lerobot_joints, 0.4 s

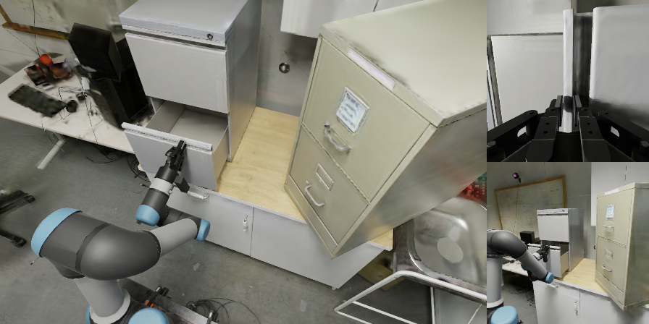R joints -178 -77 131 -245 -88 91, 545 166 337, 98 8 19, 19 1 -98, 13. Camera 19 -301 1102, 57 23 -79, 39 -92 1
{"j1.pos": -177.7, "j2.pos": -76.9, "j3.pos": 130.5, "j4.pos": -244.9, "j5.pos": -87.7, "j6.pos": 90.6, "grip.pos": 16}

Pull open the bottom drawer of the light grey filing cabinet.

{"j1.pos": -178.0, "j2.pos": -78.2, "j3.pos": 132.4, "j4.pos": -245.2, "j5.pos": -87.0, "j6.pos": 90.4, "grip.pos": 33}
